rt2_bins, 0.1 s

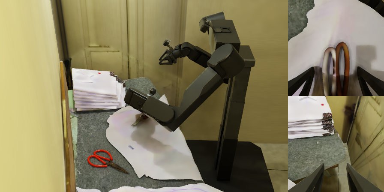R 411 -250 157, 85 -2 -53, -2 -100 0, 40. L 476 78 22, -30 -36 -88, -77 63 0, 76. Base. Camera 426 1639 1251, 4 -81 -58, -100 -5 0

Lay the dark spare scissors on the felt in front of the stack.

0 128 128 128 128 128 128 153 128 128 128 128 128 128 67 128 128 128
